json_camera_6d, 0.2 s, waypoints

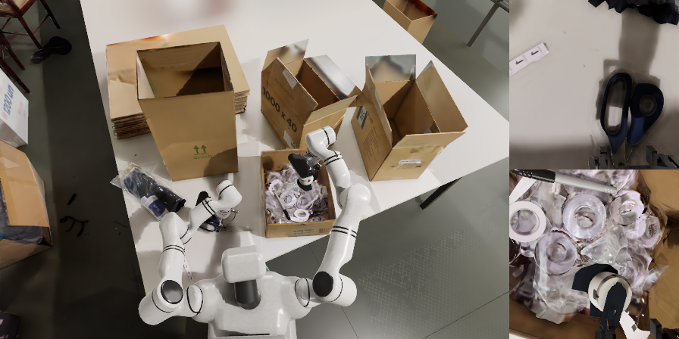R 230 -14 1274, 6 27 96, -54 -80 25, 44. L -152 236 1322, -18 49 86, 18 -84 51, 51. Camera 1297, 0 -52 -85
{"right": {"position": [0.230, -0.014, 1.274], "rotation": [-0.839, 0.536, -0.096, -0.541, -0.802, 0.255], "gripper": 0.044}, "left": {"position": [-0.152, 0.236, 1.322], "rotation": [-0.966, -0.249, -0.061, 0.184, -0.838, 0.514], "gripper": 0.051}}

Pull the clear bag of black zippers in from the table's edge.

{"right": {"position": [0.230, -0.014, 1.274], "rotation": [-0.839, 0.535, -0.096, -0.541, -0.802, 0.254], "gripper": 0.045}, "left": {"position": [-0.175, 0.203, 1.288], "rotation": [-0.927, -0.372, -0.047, 0.308, -0.828, 0.469], "gripper": 0.046}}
